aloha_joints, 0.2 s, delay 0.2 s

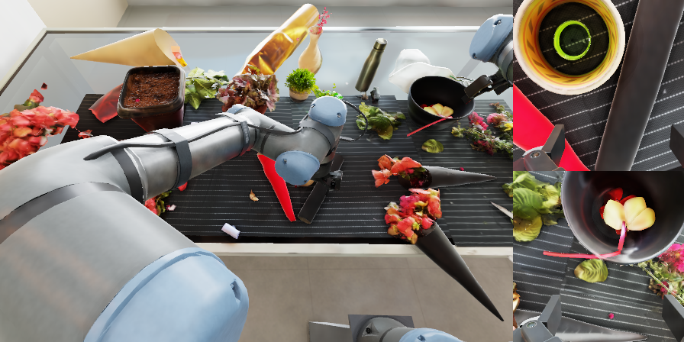R joints -104 -110 -83 -64 89 -31, 626 -608 239, 21 -8 -97, 25 -96 14, 88. L joints -122 -114 -100 -59 84 -15, 410 -144 63, -9 -6 -99, -30 -95 9, 88. Camera 74 9 744, 50 2 -86, 3 -100 -1
[-2.135, -1.991, -1.740, -1.022, 1.473, -0.270, 1.00, -1.818, -1.914, -1.454, -1.122, 1.546, -0.534, 1.00]

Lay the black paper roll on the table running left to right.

[-2.218, -2.019, -1.745, -0.949, 1.575, -0.119, 1.00, -1.818, -1.914, -1.454, -1.122, 1.546, -0.534, 1.00]
